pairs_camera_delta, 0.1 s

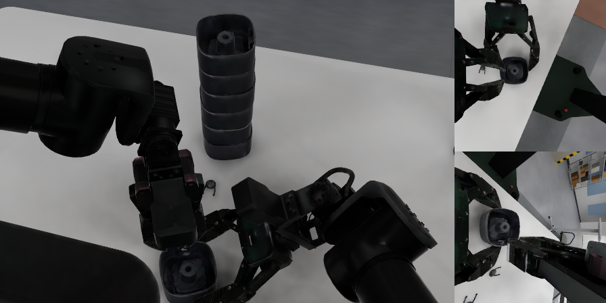R -61 186 1011, -81 45 39, -18 -81 56, 82. L -74 130 980, 3 66 75, -98 16 -11, 26. Camera 951, 0 -56 -83

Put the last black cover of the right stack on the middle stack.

R: position x=+3 y=-28 z=-19 rotation rx=+0.2 ry=+2.5 rz=+2.5 grip=-40 | L: position x=-46 y=-24 z=-26 rotation rx=+0.2 ry=+0.1 rz=-0.2 grip=+1
